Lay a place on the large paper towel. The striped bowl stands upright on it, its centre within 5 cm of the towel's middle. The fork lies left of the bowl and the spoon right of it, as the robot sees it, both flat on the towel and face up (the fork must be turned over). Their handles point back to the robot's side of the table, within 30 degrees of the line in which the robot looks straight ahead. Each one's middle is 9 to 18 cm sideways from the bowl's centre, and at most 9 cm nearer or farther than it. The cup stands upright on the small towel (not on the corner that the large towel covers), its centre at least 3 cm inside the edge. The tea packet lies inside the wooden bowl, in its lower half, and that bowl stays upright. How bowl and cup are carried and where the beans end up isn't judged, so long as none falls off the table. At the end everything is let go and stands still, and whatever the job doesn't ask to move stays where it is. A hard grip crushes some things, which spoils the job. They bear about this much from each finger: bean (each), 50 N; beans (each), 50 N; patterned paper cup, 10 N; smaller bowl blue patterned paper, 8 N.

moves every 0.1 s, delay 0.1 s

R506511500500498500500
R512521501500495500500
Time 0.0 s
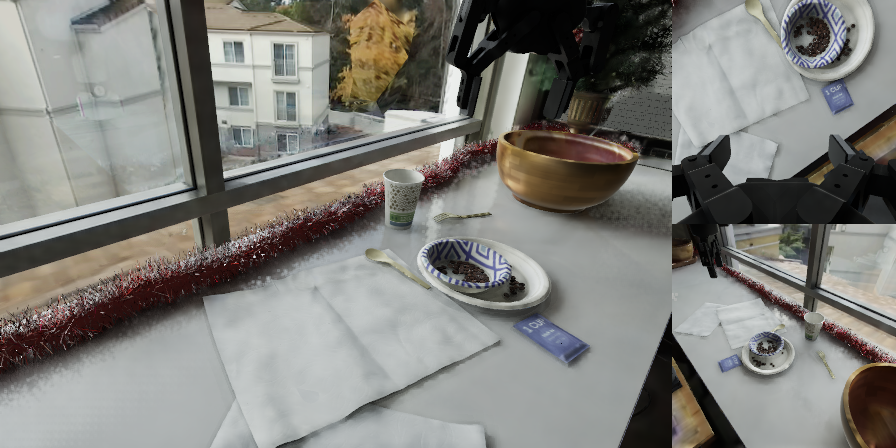C527 R546519353497600504600502509085

R524541501499491499500
R533558502499487499500
R543575502498484499500
R549586502498481499500
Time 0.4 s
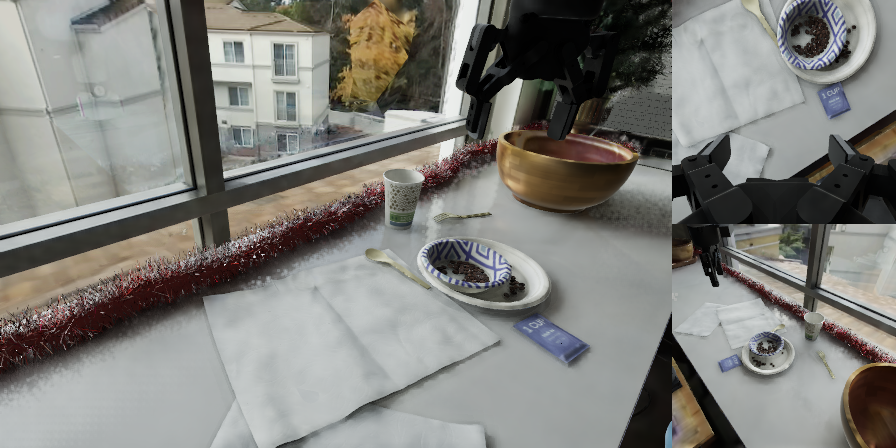C527 R552528353498600503599502517085

R553593501498480499500
R555597501498479499500
R556599501498479499500
R556599500498478498500
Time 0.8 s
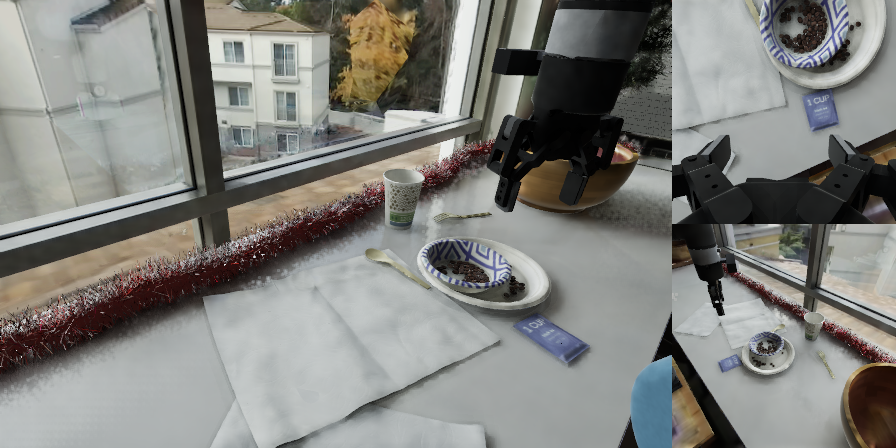C527 R564550355498600502594501533085

R553594500499479498500
R550588499499481498500
R541574498499484499500
R534561498499487499500
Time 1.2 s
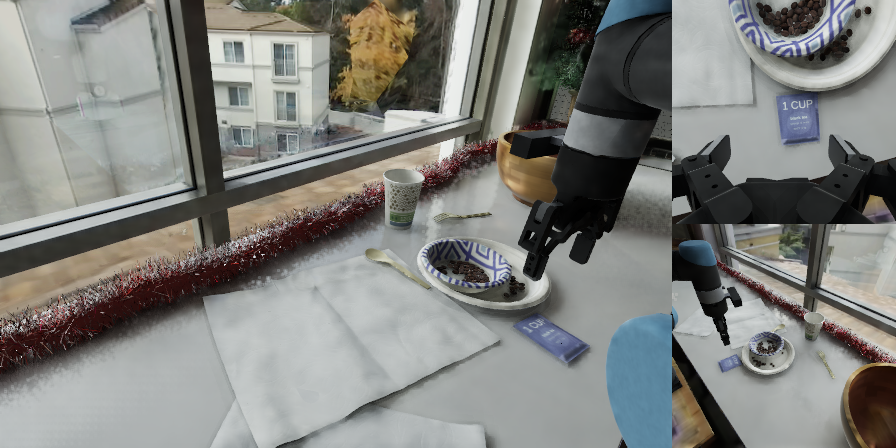C527 R577572356500600501587500549085

R523542497499491499500
R514527497499495500500
R508515497499497500500
R504509497
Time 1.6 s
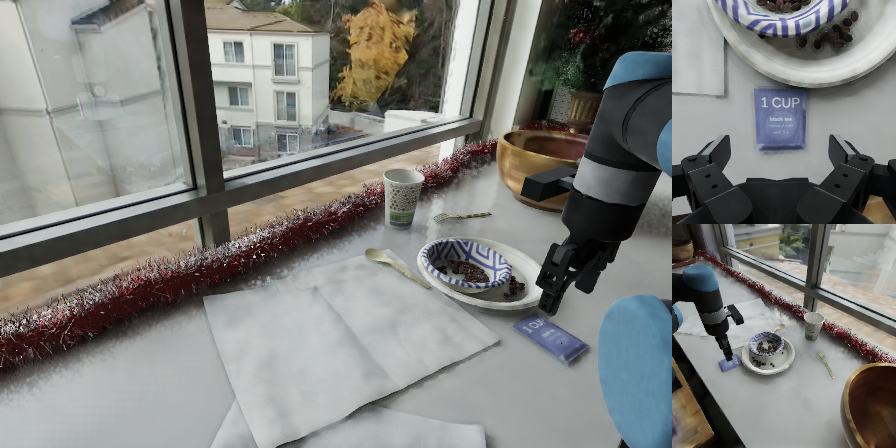C527 R582581356500600501584500554085

R502505497
R501504497
R500503497
R500502498
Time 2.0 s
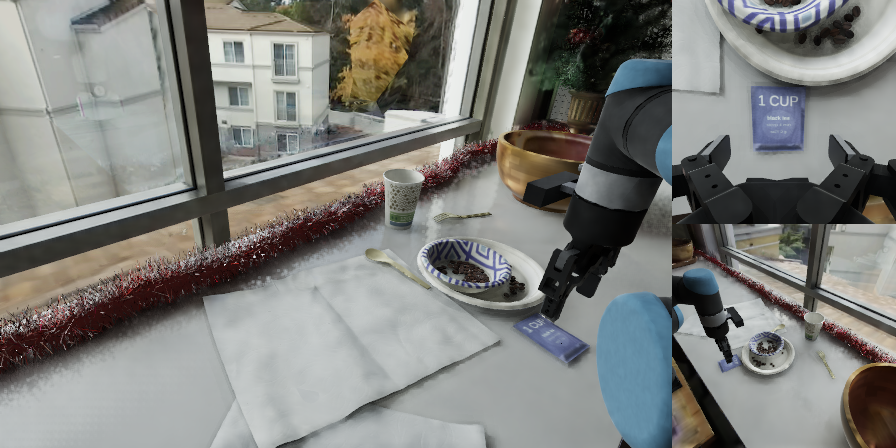C527 R583582356500600501583500555085

hold
hold
hold
hold
R499509500500500500488
